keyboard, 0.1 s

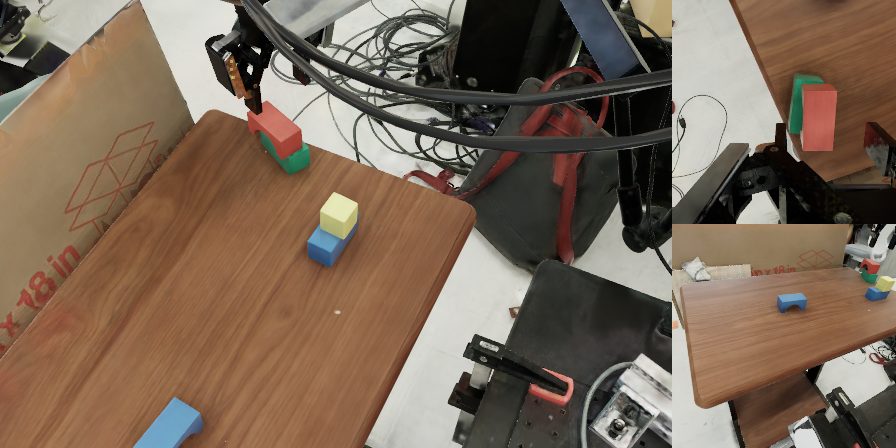R -60 599 623, 0 100 0, -75 0 -67, 60. Camera 707, 0 80 60, 100 0 0

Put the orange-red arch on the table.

> a2 f10 w1 x1
